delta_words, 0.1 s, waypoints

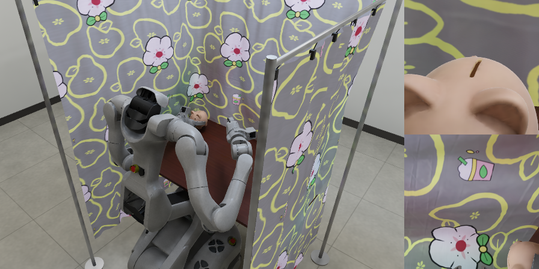R 140 941 1500, -9 16 98, 8 98 -16, 10. L -35 1164 1853, 44 44 78, 88 -3 -48, 101. Camera 1236, 0 56 83, 100 0 0

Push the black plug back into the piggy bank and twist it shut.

R down 1 tipaway 0 open 1 L left 8 up 1 away 9 tipaway 1 tipleft 1 close 39
